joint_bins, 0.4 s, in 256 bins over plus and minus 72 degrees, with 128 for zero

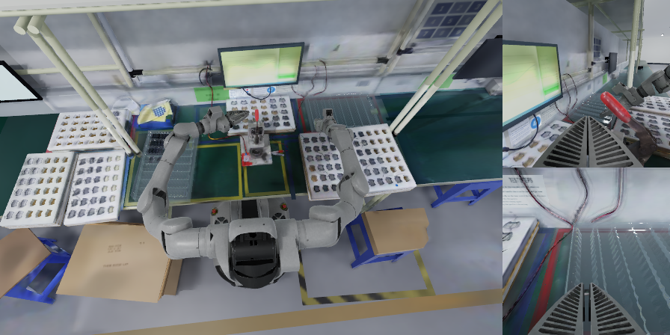R joints -45 -47 -32 -63 55 -39 1, 764 -451 44, 74 -1 -67, -1 -100 0, 7. L joints 49 40 31 -90 -42 20 -43, 658 -22 281, 41 -89 -18, -91 -42 -1, 0. Camera -167 9 1290, 46 -3 -89, -8 -100 -1

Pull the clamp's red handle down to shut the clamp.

127 128 129 127 129 128 126 47 126 123 131 127 129 130 133 0
